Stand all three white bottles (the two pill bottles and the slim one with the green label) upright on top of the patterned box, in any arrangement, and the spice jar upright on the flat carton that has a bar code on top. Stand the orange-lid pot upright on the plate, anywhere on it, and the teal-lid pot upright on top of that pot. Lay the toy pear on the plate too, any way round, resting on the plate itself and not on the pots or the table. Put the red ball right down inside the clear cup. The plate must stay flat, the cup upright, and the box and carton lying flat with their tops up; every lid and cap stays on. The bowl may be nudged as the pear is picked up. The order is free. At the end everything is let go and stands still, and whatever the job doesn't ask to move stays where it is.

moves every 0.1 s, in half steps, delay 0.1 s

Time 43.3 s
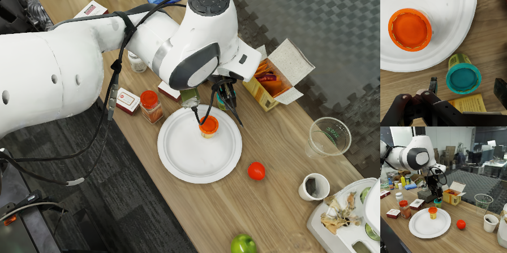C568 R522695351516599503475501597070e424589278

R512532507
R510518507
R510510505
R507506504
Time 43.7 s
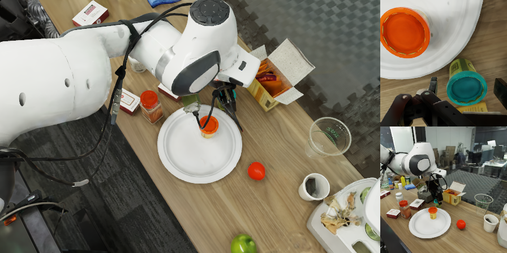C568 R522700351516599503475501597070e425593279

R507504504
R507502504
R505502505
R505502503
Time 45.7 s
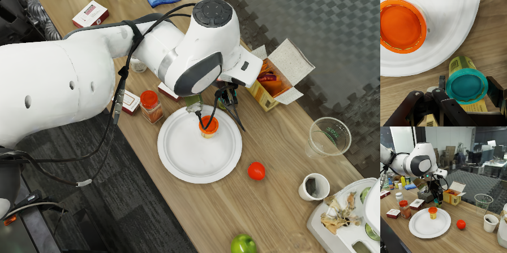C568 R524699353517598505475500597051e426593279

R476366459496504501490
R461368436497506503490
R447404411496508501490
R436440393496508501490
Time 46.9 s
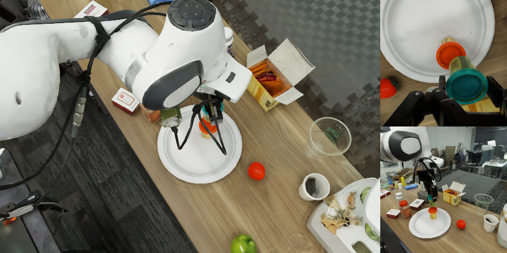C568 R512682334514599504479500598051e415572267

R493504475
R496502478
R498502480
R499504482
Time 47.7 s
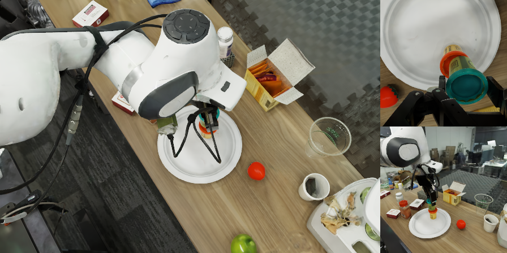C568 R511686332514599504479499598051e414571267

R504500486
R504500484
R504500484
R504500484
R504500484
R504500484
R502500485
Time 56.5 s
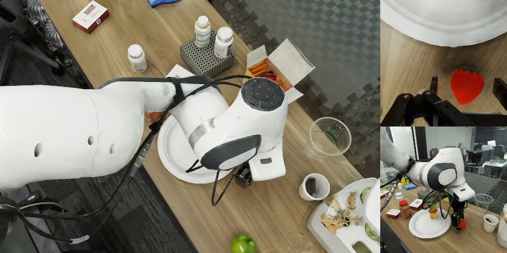C568 R540705302513599489561500579068e431590270

R507510502
R507510502
R507508502
R507506502
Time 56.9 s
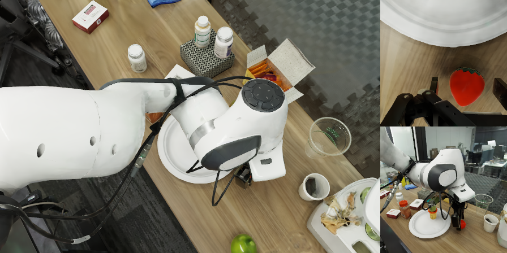C568 R540706302513599489561500579068e431591270

R506506500
R506506500
R504506501500498500460
R502504501500498500460
R502502499500498500460
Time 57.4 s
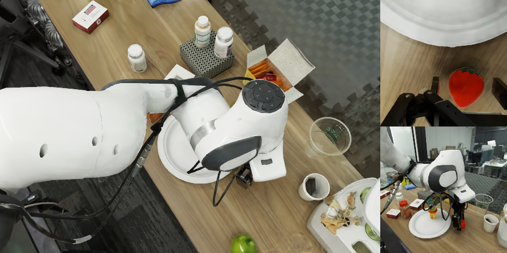C568 R541707302514599490561500580057e431591270

R502500499500498500460
R500498500500500500460
R499498498500500500462
R499500498498500501462
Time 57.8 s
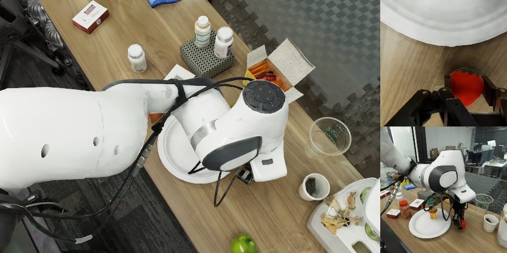C568 R541707302514599490560500580038e431592271

R499500498498500501462
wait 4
R499474498498494499490
R499450498499490496490
R502408499498480492490
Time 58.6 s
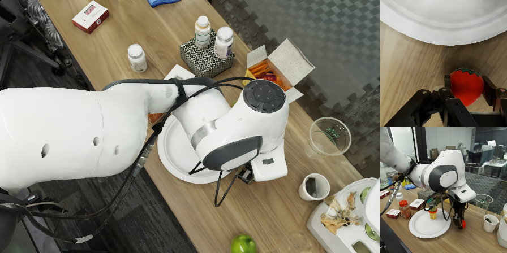C568 R542706303515598490558499581038e431591270

R501370498495472489490
R506350500494464485490
R507348502493458483490
R509382504493454483490
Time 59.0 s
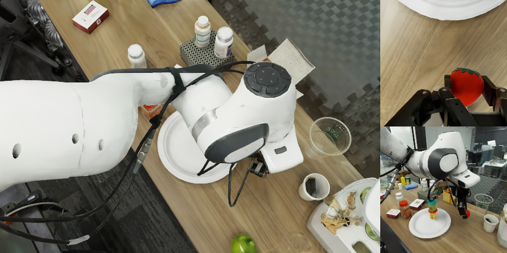C568 R547690305523597492546497588038e429586268

R514416506493452481490
R531456514493452481490
R543482521492450479490
R560494527494452481490
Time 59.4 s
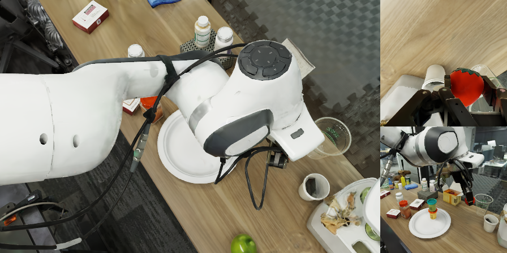C568 R553676307533594495524496597038e426581266

R577498530494454481490
R575498529496464485490
R579496529496468485490
R576496532498472484490
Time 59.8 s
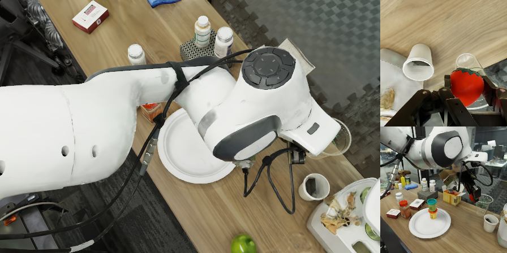C568 R561675310541591501502498600038e430585265

R572496533498476486490
R563496530499480488490
R555496526499482490490
R546496524500486492490
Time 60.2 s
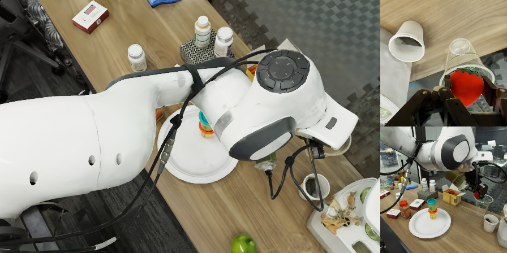C568 R571675314545589506490499599038e435592265

R539496520500488492490
R532496518498490494490
R528496517498492494490
R521496515499494496490
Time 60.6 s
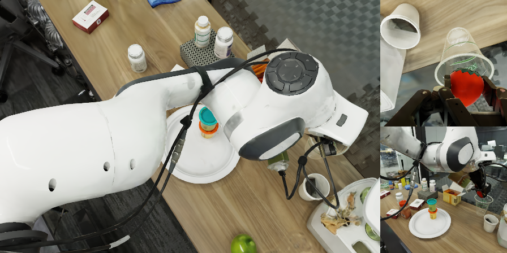C568 R576675316548588508485500599038e438597265

R518498512499494498490
R517498510499494498490
R515496508
R510496507
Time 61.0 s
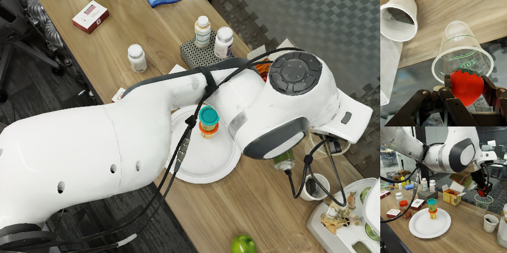C568 R578675317549587509483500599038e439599265

R506498507
R502498508
R502498506
R499498504
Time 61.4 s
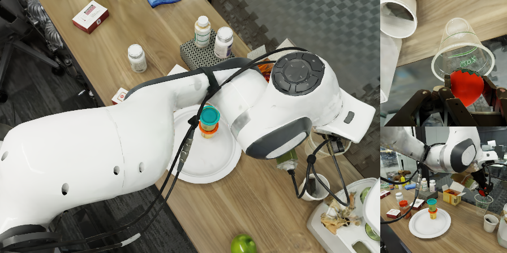C568 R579675317549587509483500598038e440601265

hold
hold
hold
hold
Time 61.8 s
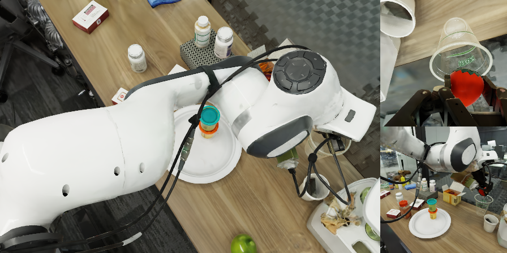C568 R579674318548587509482500598038e440601264

hold
R509520502
R518538503
R518538503
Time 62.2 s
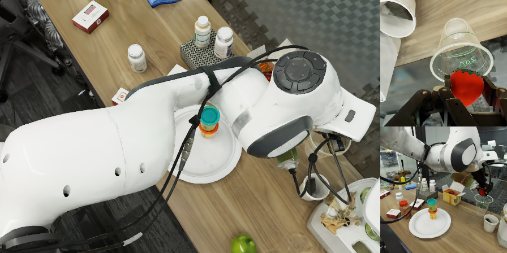C568 R579675317548587509482500598038e440602264

R522542504
R523538506
R521534507
R517524508
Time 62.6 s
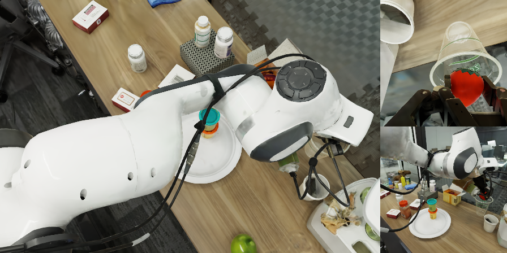C568 R581682317548587508482500598038e443608265

R514520506
R512516507
R510514507
R508510506
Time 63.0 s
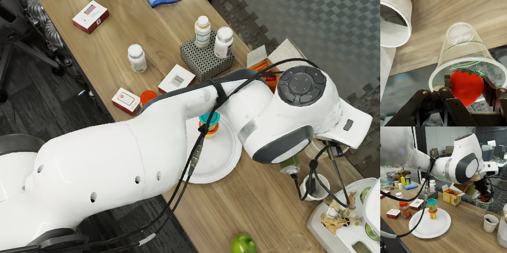C568 R583686318548587508482501598038e444614265

R508510506
R508510506
R506510507
R506508507
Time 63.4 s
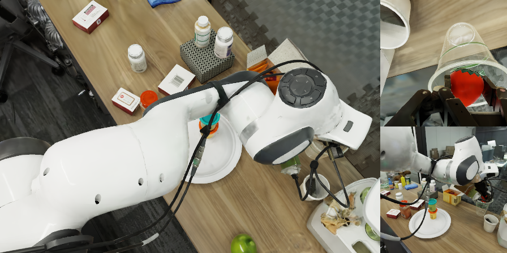C568 R584688318548587508482501598038e445616265

R504506505
R504504505
R502502506
R502500506
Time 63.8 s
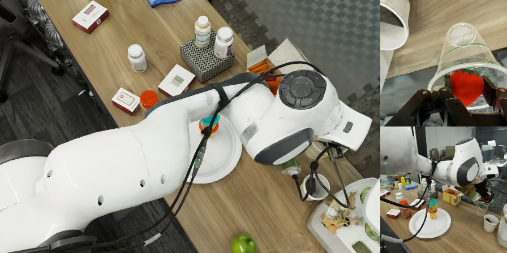C568 R584689318548587508482501598038e445618265

R500500506500498500514
R499498504500498500513
R499498504500498500513
R499500504502500499508
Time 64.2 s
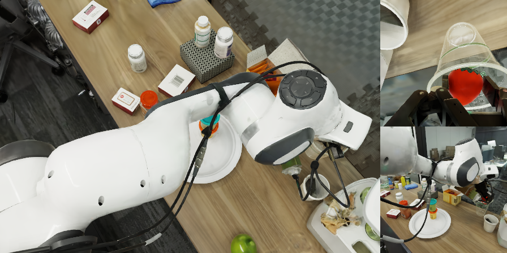C568 R585689318548587508482501598047e445619265

hold
hold
hold
hold
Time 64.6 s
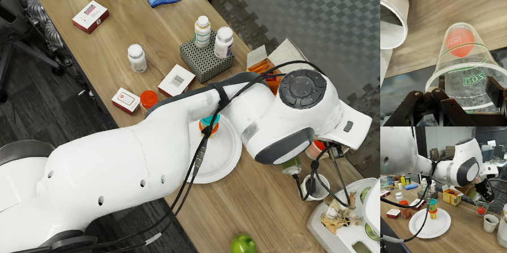C568 R584689318548587509482501598051e445619265

hold
hold
hold
hold
hold
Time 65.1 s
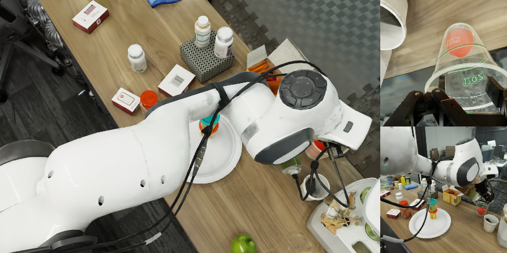C568 R584689319548587509482500598051e445619265

hold
hold
R488480493
R476460488
R451448468499504502508
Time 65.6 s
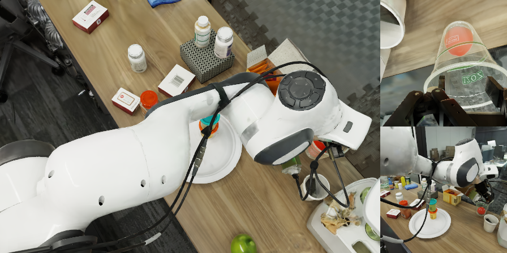C568 R585688319550586510482499598051e445618265

R432440451497508505508
R415440435496512507506
R403456422496516509508
R394472414497518511508
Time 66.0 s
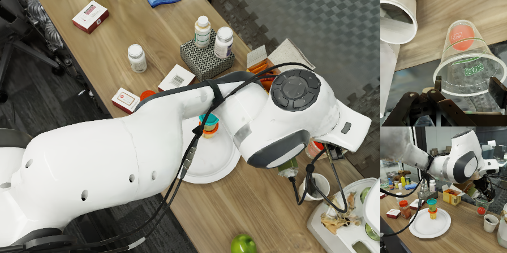C568 R580680314550586509484500599061e441603264

R389484411497518511506
R407490429498516509500
R409492430498516509509
R409494428500516506509
